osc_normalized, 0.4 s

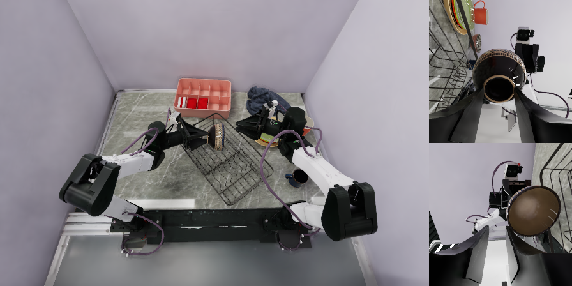R 294 -99 288, 44 90 -7, -2 -7 -100, 29. L 292 33 214, 43 -90 -7, 8 -4 100, 51. Camera -126 10 857, 51 -2 -86, -1 -100 2

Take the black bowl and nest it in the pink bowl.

[0.000, -0.002, -0.002, 0.000, 0.000, 0.000, 0.31, -0.002, -0.002, -0.007, 0.000, 0.003, -0.008, 0.77]
